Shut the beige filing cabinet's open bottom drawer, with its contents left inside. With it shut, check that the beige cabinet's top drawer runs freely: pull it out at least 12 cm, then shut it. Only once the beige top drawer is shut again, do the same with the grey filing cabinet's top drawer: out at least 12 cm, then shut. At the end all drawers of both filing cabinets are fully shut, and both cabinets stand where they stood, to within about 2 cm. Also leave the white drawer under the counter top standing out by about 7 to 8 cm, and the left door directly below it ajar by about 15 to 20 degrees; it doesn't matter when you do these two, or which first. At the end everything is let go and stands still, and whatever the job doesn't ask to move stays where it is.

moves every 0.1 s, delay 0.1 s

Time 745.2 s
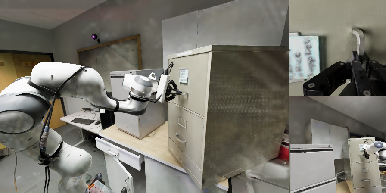C514 R552542425591529530473596491011e408522336

R495499499
R491499498
R482499495
R473499492
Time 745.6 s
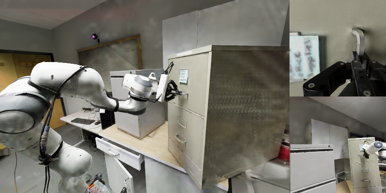C514 R552542424591529529473596490011e407522335

R460499487
R448499483
R454499485502498500490
R448499483502497500490
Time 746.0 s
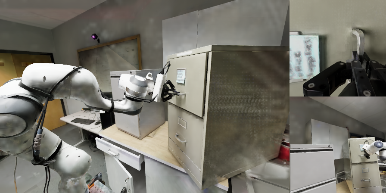C514 R547542423591530528472596490011e403523332

R445499482502497500490
R450499483502498500490
R446499482
R444499481
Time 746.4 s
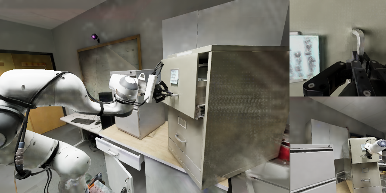C514 R535542419591530528472595490011e394528323

R451499483
R452499483
R455499484
R460499486
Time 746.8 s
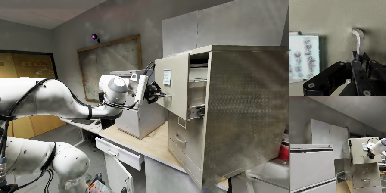C514 R524542415591530528472595490011e386534316

R464499487
R469499488
R473499490
R479499492
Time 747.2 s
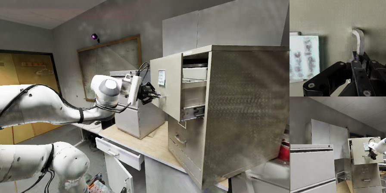C514 R517542413591530529472595490011e381540312

R487499494
R494499497
R499499498
R502499500
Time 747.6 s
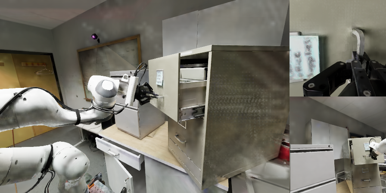C514 R515542412591530529472595490011e380542310

R504499500
R504499500
R504499500
R504499500
R504499500
R504499500
R504499500
R504499500
R504499500
R504499500
R504499500
R504499500
R504499500
R504499500
R516499504
R527499508
R541499513
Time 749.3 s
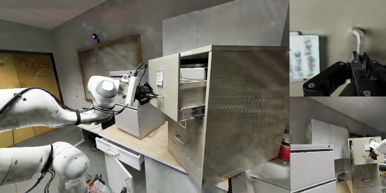C514 R516542413591529530473596490011e381541311

R553499517
R563499520
R569499522
R557499518
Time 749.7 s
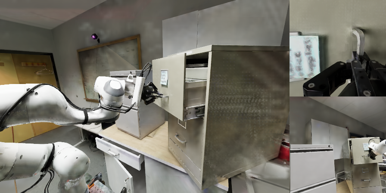C514 R524542415590528532474596490011e387536314

R556499518
R556499518
R554499518
R553499518
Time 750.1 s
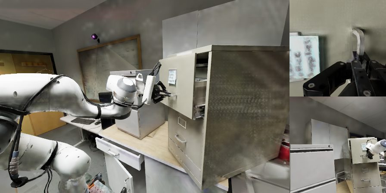C514 R537542420590529532473596490011e397528322

R550499517
R546499516
R542499514
R539499513
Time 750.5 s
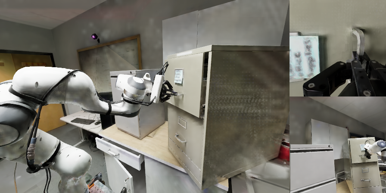C514 R545542422590529532472596490011e403525329

R535499512
R533499512
R531499511
R529499510
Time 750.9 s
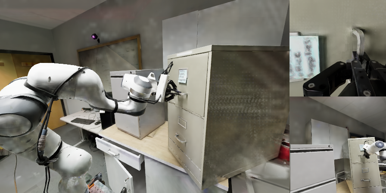C514 R552542424590529532472596490011e408522334

R526499510
R500500500500500500490
hold
R495500498
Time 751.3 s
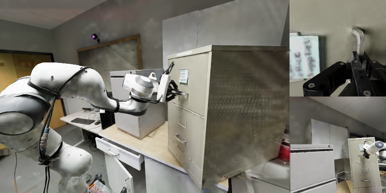C514 R553542425590529532473596490011e409522335

R495500498
R495500498500500500530
R494500498500500500530
R493499497500500500530
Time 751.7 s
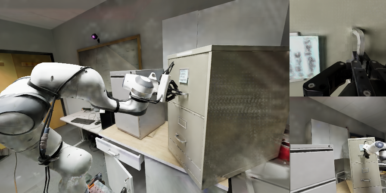C514 R553542425590529532473596490016e408522335

R491500497500500500522
R482498498500501500513
R473497500499503501500
R462496506499502501500
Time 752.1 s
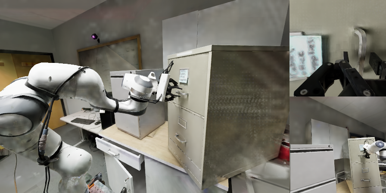C514 R551540424590528533473596490042e407522333

R454496512500500501500
R456498513500498502500
R457501517500498502500
R458503520500497503500
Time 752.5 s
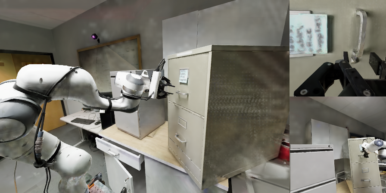C514 R540536430590527534475596490042e403524329

R458503525500497503500
R467505519500498503500
R467505521500498502540
R467505524500497502540
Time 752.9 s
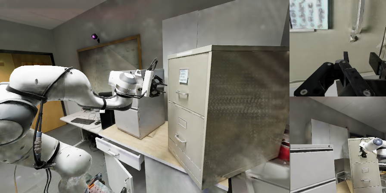C514 R530535438589527538476596488044e400525327

R463504530500496503540
R469504524501498503534
R469504525501498503525
R468504526501498503516
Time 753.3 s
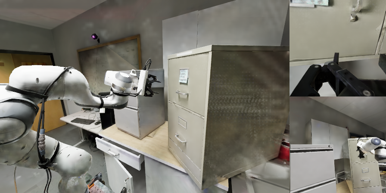C514 R522535445587527542477596487075e400525327

R464504530501497503507
R470505524501498504500
R470505525501498504500
R469505526502498504500
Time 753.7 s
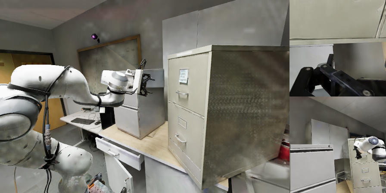C514 R513534455585527546477596485087e400525328

R465505530501497503500
R472506525501498503500
R472506526501498504500
R471506528502498504500
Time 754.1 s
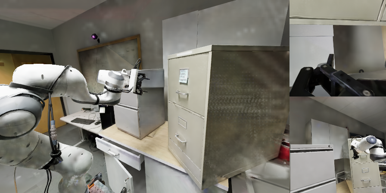C514 R505533462582527550479596483087e401525328

R467505533502498504500
R473505527501499504500
R473504529501499504500
R473502531501499504500e501493516
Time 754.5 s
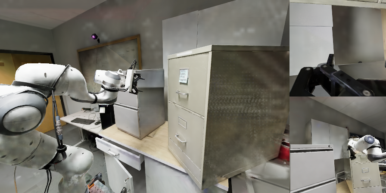C514 R495533471579528554479596482087e401524330

R470500535501498504500
R476500529501499503500
R475500531501499503500
R474500532502499503500
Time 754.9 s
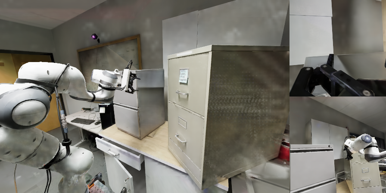C514 R487533479577528558480596480087e401522333

R469500536502498504500
R475500530502500504500
R474500531501499504500
R473500532501499504500
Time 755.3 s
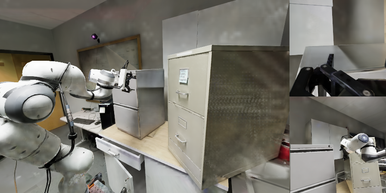C514 R479532487574528561480596480087e402521336

R469499535501498503500
R475500529501499503500
R474500531501499504500
R472500532501499504500
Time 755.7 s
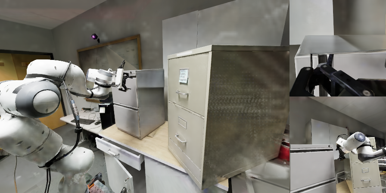C514 R471531495571529564481596478087e403520340

R467499536501499504500
R473500530501500504500
R473500531501500504500
R472500532501499504500
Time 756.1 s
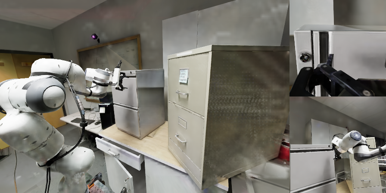C514 R461530504568529567482596477087e404519346

R469499534501499504500
R473500530501499504500
R476500528501500504500
R480501524501500504500
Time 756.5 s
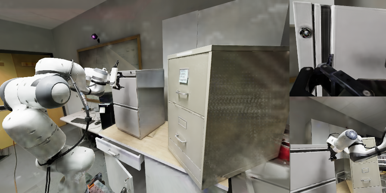C514 R454529511565529570482596476087e404518350

R482501522501501504500
R483501519501501504500
R485502517501501504500
R487502514501502504500
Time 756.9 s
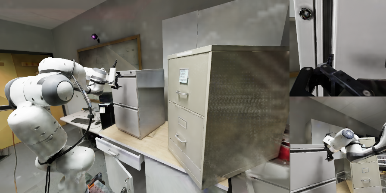C514 R448529517563530572483595476087e404517354

R489502512501502504500
R490502511501502504500
R490502511501502504500
R490503511501502503500
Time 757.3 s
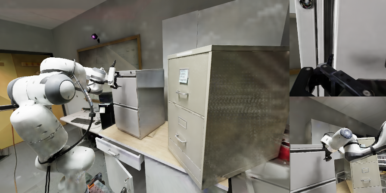C514 R446528519562530573483595476087e405517356

R492503509500502503500
R494504507500503504500
R496503505501503504500
R497503504501503504500
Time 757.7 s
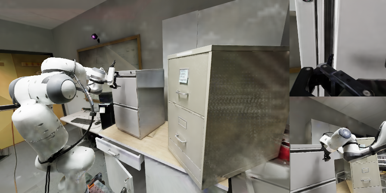C514 R445528521562530573483595475087e405517358

R497504503501503503500
R497504503501503503500
R497504503500502503500
R498502503
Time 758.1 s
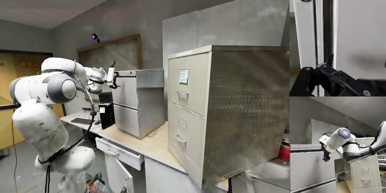C514 R444529521562531572481595476087e405517358

hold
hold
hold
hold
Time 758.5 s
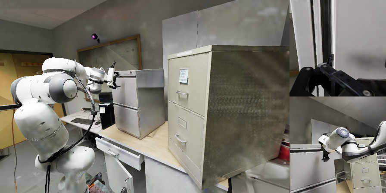C514 R444529522562531571479595476087e405517359

hold
R506500503
R512499508
R515500512
R517501515
R515502517
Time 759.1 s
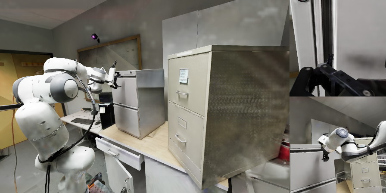C514 R446529523563532571479595477087e405517361

R514501518
R512502517
R511502516
R509502512
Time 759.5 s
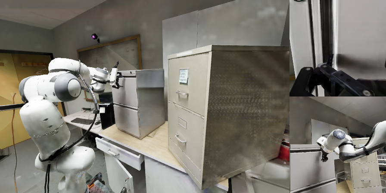C514 R450530527564532570478595476087e406517365

R507503509501497499500
R505504507501497499500
R505506506501497499500
R505507506501498499500
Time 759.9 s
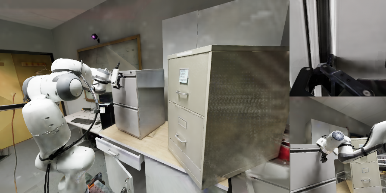C514 R451532529564533570478595476087e406517367

R504507505
R504507505
R504507505
R504507505
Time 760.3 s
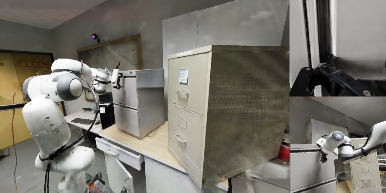C514 R451532529564532570478595476087e406517368

R504507505
R503507504
R503507503
R502507502
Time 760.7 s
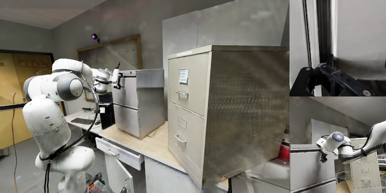C514 R452532530563531571479595477087e406517368

R502507502
R501507501
R501507501
R501507501
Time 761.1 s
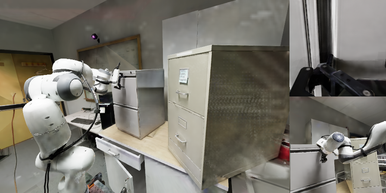C514 R452532530563531571480595477087e406517368

R501507500
R500507500
R500507500
R500507500
R500507500
R500521499
R499535498
R497540497
R496545494497500502500
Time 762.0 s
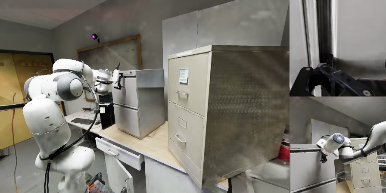C514 R453532530563527572482596480087e406517368

R492545490496500503500
R488545486495500503500
R483545479495500504500
R477545473494500504500
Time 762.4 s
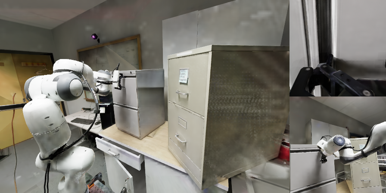C514 R453532531564525573483597481088e406517368

R470545465494500505500
R465545459494500504500
R460545453494501504500
R458545450493501504500
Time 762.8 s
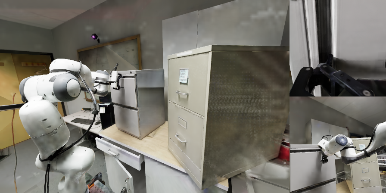C514 R449532527563525574483597482088e405517364

R464545458493501504500
R463545457493501505500
R462545455493501505500
R459545452493501505500
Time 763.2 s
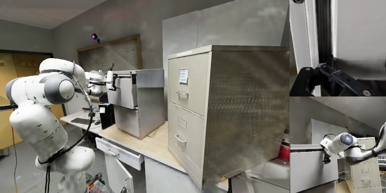C514 R442532519563524574484597482088e403517355

R456545449493501505500
R463545457493501504500
R464545457493501504500
R465545459493500504500
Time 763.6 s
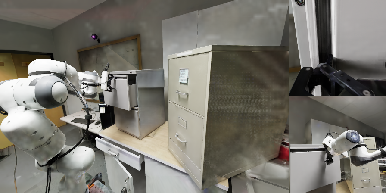C514 R434532509563524574484597482088e402519346

R470545465493501504500
R473545468493500504500
R476545472492501504500
R483529480492501505500
